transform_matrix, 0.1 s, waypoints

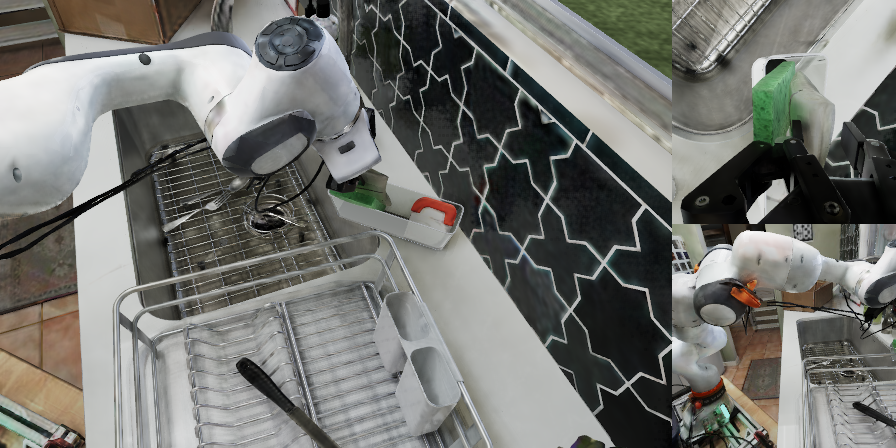R 570 -541 365, 47 -7 -88, 88 0 48, 37. Camera 11 -739 920, 59 26 -76, 40 -92 0
matrix: 0.039 0.879 0.475 0.570 0.997 -0.005 -0.073 -0.541 -0.062 0.476 -0.877 0.365; gripper: 0.037

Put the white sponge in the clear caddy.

matrix: 0.041 0.885 0.464 0.570 0.998 -0.011 -0.069 -0.541 -0.056 0.465 -0.883 0.363
